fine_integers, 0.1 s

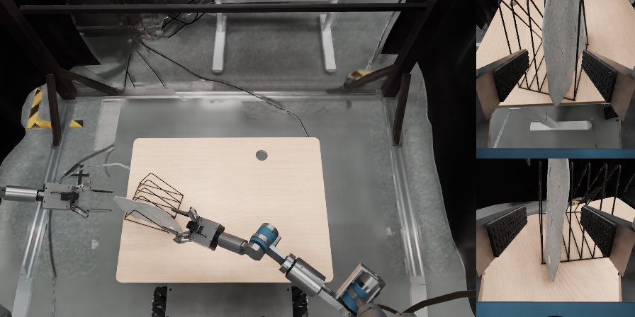R 422 196 163, 40 80 -45, 91 -42 6, 61. L 488 413 165, 10 -81 -58, -99 0 -17, 61. Camera 71 -50 1419, 42 1 -91, 0 -100 -1
42188,19643,16296,-19136,-12734,-12322,6086,48809,41337,16478,16287,-17664,10065,6148

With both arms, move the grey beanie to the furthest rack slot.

42506,19918,16464,-19009,-12942,-12048,6246,48980,40925,16643,16193,-18432,9107,6212
